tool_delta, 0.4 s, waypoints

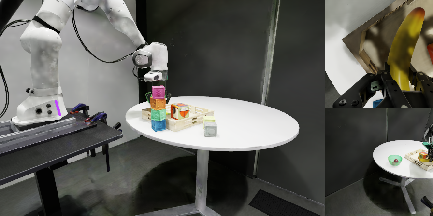R -20 291 1056, -2 100 5, 100 1 10, 34. Camera 355, 0 26 97, 100 0 0

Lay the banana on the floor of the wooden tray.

R499512529498501500466
